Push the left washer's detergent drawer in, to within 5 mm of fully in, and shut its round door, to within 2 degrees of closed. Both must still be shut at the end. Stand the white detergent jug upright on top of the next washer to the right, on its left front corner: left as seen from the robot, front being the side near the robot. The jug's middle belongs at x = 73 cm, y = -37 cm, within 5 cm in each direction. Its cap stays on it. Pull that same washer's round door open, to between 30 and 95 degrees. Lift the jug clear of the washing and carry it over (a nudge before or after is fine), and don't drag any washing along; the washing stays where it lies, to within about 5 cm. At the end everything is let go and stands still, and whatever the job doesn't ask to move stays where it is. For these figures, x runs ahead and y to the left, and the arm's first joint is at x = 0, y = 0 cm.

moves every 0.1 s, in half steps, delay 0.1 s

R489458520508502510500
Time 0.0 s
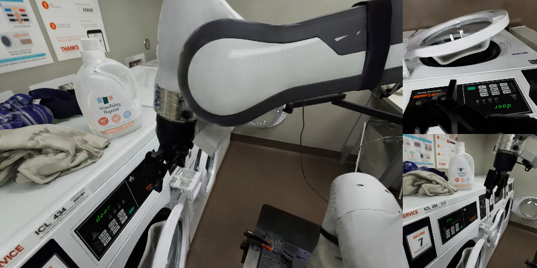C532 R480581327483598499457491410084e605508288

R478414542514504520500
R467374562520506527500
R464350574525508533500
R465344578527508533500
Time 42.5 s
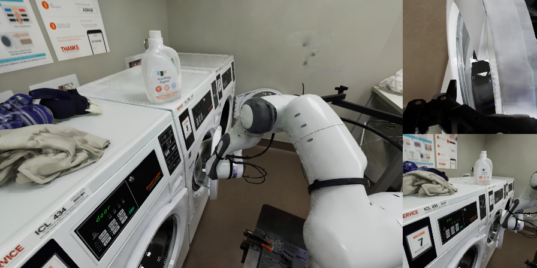C532 R523697467485585550403478508085e554561375

R596488476493492476500
R608486479494490472500
R616484478495490470500
R593486481495492476500
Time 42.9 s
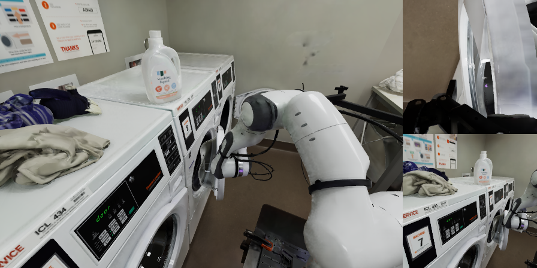C532 R534696466492587548401488505085e554557373

R594486485498492475500
R595486488498490473500
R587486488500490475500
R595484492498490473500
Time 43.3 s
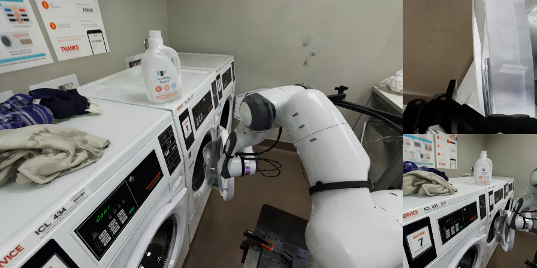C532 R546695465501588548400500502085e552555372

R600484493499488471500
R594484494500488473500
R597484497500488473500
R597486499501488471500
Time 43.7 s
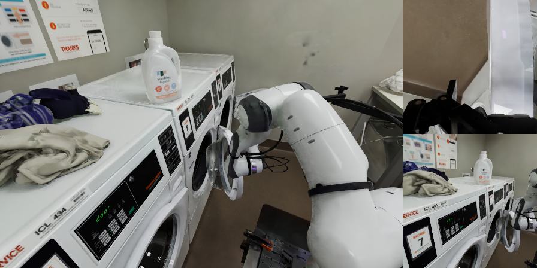C532 R560693466510587549401512499084e550554371

R587490498502488474500
R594490502503488472500
R597490507505486470500
R579492506504488474500
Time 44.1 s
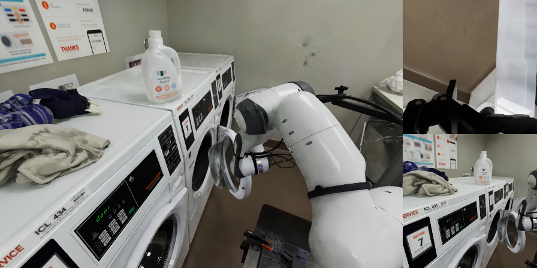C532 R574691468520584550403526495084e549555371

R574492507506488477500
R571488511508486477500
R556472491509486481500
R542458471508488485500
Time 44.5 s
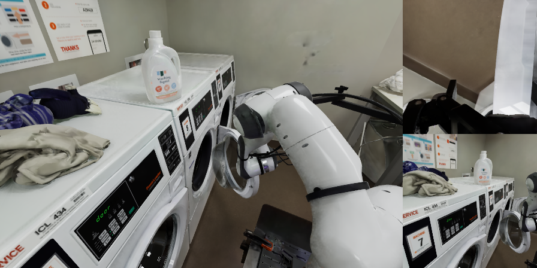C532 R583690469526582551406534493084e547557371

R522438444505490489500
R504420423504492493500
R481396407501494496500
R465376397
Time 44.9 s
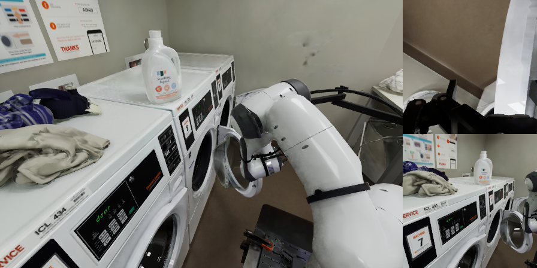C532 R587683465529579554409540492084e545554368

R471400413
R481432432
R498466450
R510486465
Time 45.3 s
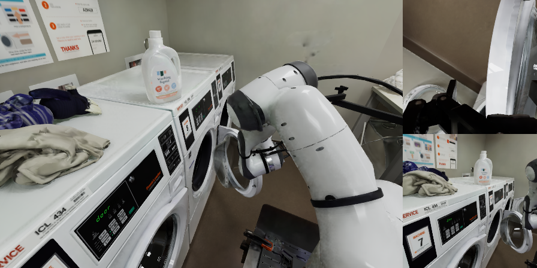C532 R582671457529578555409540491084e541542360

R512490476
R506492485
R499490494
R496492499
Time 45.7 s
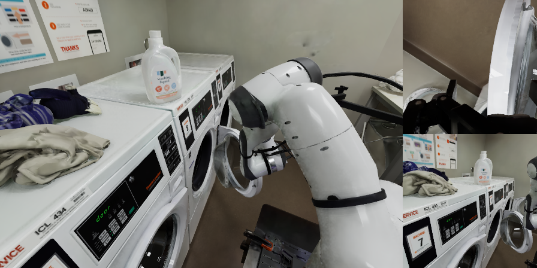C532 R584670453529579554409540491084e541540359

R498494501
R497498503
hold
hold
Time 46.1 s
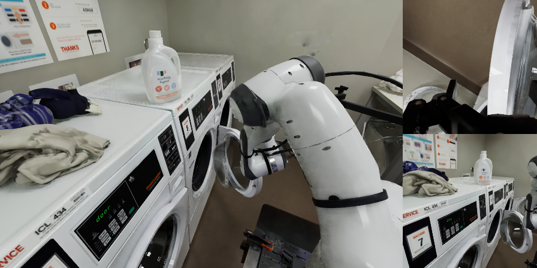C532 R584669453529579554409540490084e542539358

hold
R500504502
R500504502
R500504502
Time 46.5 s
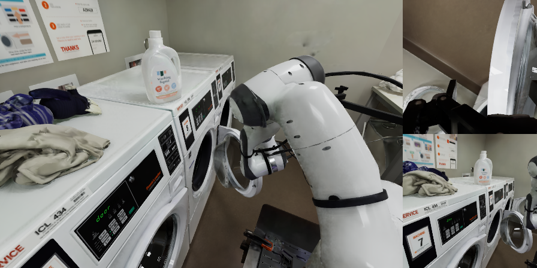C532 R584669453529579555409540490084e542539358

R500504502
R500504502
R500504502
R500504502
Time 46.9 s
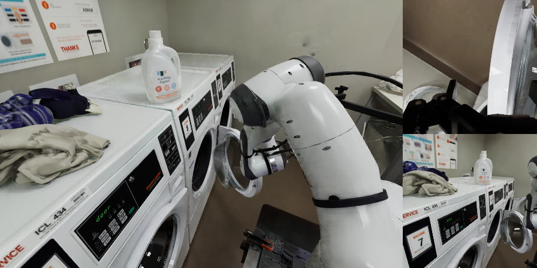C532 R583669453529579555409540490084e542539358

hold
hold
hold
hold
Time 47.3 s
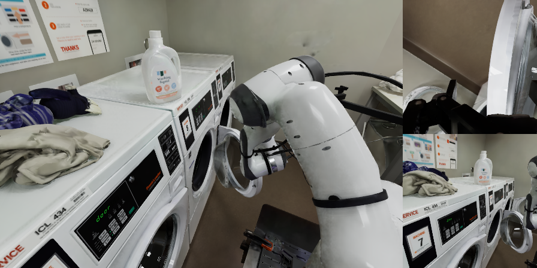C532 R583669453529579555409540490084e542539358

hold
hold
hold
hold
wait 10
done
